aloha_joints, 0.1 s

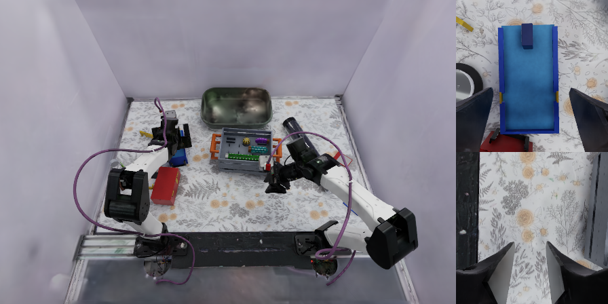R joints 29 67 51 -43 -44 -47, 179 -93 153, -1 78 -63, 100 0 -1, 40. L joints -8 90 56 -8 -14 -12, 412 280 101, 74 14 -66, 18 -98 -1, 94. Camera -196 38 975, 54 1 -84, 0 -100 -1
[-0.146, 1.575, 0.970, -0.138, -0.238, -0.206, 1.00, 0.507, 1.166, 0.898, -0.755, -0.763, -0.821, 0.42]

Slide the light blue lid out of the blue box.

[-0.145, 1.587, 0.941, -0.100, -0.242, -0.207, 1.00, 0.507, 1.166, 0.898, -0.755, -0.764, -0.821, 0.43]
